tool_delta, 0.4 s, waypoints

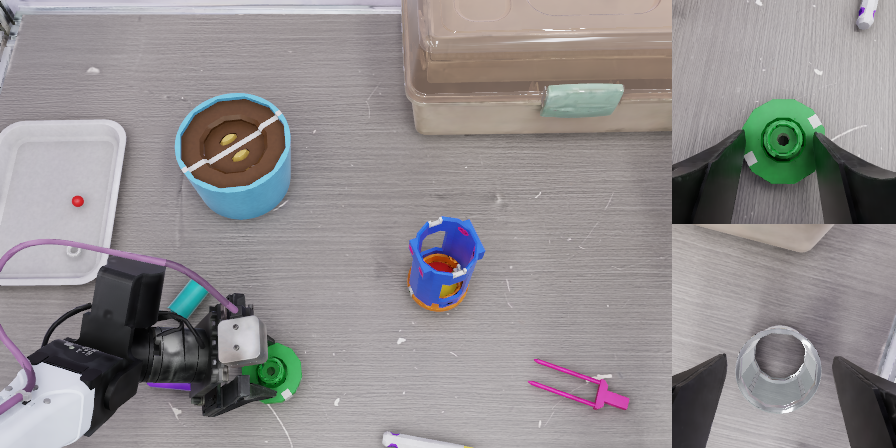R 465 792 429, -16 71 69, 97 -1 24, 87. L -111 809 200, 87 49 9, 10 1 -100, 56. Camera 856, -3 90 42, 100 4 0

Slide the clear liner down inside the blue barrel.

R500500500500500500465 L499501499500499499461
